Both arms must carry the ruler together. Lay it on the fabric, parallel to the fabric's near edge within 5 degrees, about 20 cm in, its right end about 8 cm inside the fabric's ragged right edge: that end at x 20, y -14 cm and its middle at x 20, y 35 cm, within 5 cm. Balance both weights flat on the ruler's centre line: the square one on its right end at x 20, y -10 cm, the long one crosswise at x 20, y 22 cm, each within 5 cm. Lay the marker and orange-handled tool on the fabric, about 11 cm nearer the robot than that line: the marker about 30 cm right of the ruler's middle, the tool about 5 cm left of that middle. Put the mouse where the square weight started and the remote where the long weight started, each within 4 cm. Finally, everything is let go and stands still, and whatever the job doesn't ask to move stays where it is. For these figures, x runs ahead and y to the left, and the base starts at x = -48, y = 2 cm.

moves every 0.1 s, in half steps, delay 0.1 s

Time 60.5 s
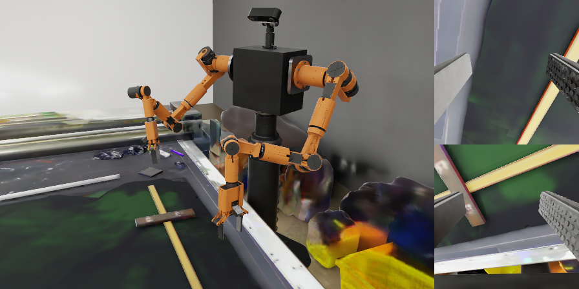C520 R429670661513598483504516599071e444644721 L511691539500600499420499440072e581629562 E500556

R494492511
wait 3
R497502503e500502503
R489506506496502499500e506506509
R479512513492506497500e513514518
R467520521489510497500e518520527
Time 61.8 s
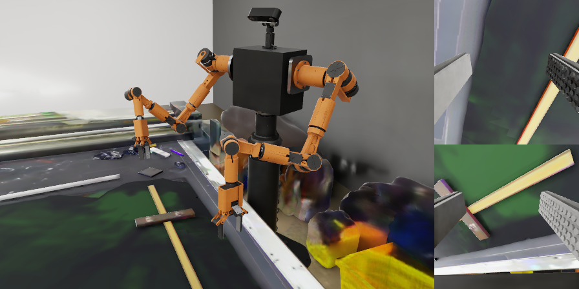C520 R411677679512594467523530593071e451651735 L511691539500600499420499440072e581629562 E500556

R423574655501530507500e542526568
R430578685506530509500e544524572
R441578713511530509500e543518575
R456574737517530509500e543514578
R478566753523530509500e543510578
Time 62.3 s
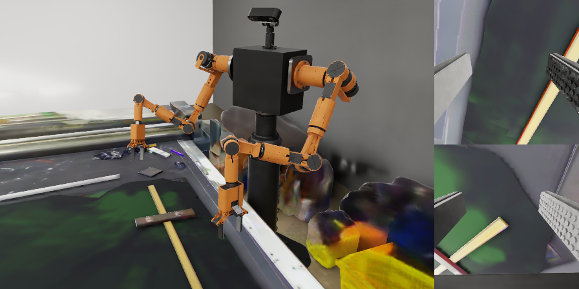C520 R393695719498595468541530586071e460656751 L511691539500600500420499440072e581629562 E500556

R499554760527528507500e545506577
R519540757528524506500e541502572
R536524746528520503500e538498567
R547512724528518500500e532496561
R549502694525516500500e529494552
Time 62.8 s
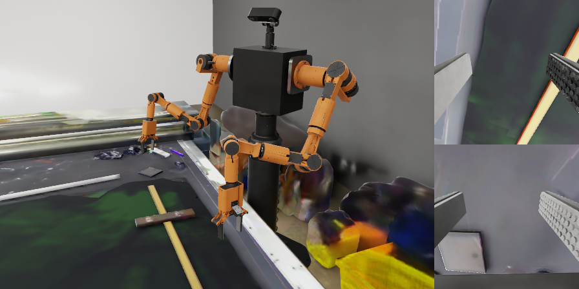C520 R395708792487599496560511579071e472657771 L511691539500600500420499440072e581629562 E500556

R546494657521512499500e525494543
R539492616516508499500e518494530
R524494567508504500500e513498516
R510498524e506500506
R501498504
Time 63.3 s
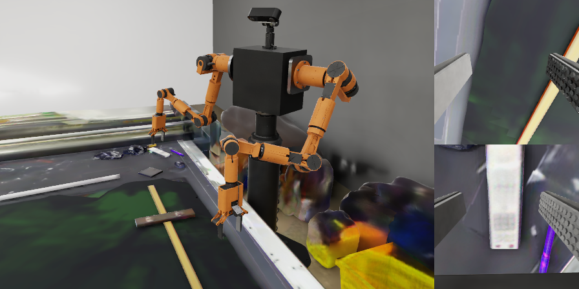C520 R404707823487599511566500575071e477656780 L510691539500600500420499440072e581629562 E500556

hold
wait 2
R503526500e510504490
R508574497e527512476
R514586494e531512475
R510546496e517506486
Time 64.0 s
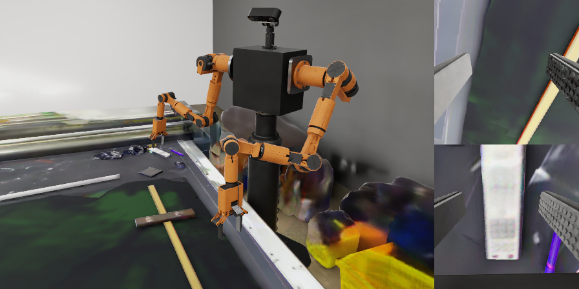C520 R405715823487598512566500575071e479657778 L510691539500600500420499440072e581629562 E500556

R503510500
hold
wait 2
R497506503
R496512504500502500500
R497516503
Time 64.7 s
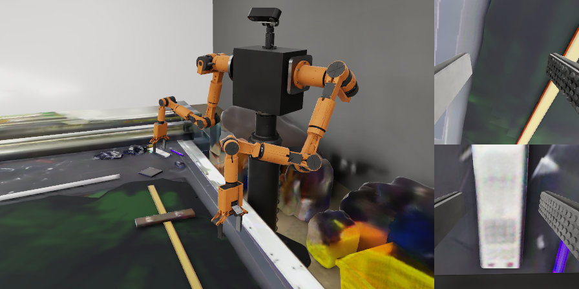C520 R406720823487599512566500575071e481658777 L510691539500600500420499440072e581629562 E500556

R499520501
R500512500500500500468
R501502499500500500468
R500500500500500500477
R500500500500500500486
